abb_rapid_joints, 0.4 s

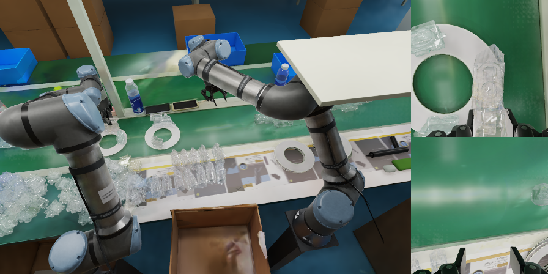R joints -52 -129 -53 -111 83 37, 610 -161 205, -24 -34 -91, 9 -94 33, 52. L joints -79 -120 -88 -62 90 -73, 673 424 92, 0 0 -100, 99 -11 0, 37. Camera -221 47 960, 63 -10 -77, -16 -99 0
T_ROB_R: MoveAbsJ [-51.8,-129.5,-52.8,-111.5,83.3,36.7], vmax, fine, tool0;
T_ROB_R: g_MoveTo 52.1;
T_ROB_L: MoveAbsJ [-79.1,-120.2,-87.8,-62.0,89.9,-73.2], vmax, fine, tool0;
T_ROB_L: g_MoveTo 36.9;

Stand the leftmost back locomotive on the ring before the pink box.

T_ROB_L: MoveAbsJ [-79.1,-120.7,-88.3,-61.1,89.9,-73.2], vmax, fine, tool0;
T_ROB_L: g_MoveTo 0.3;
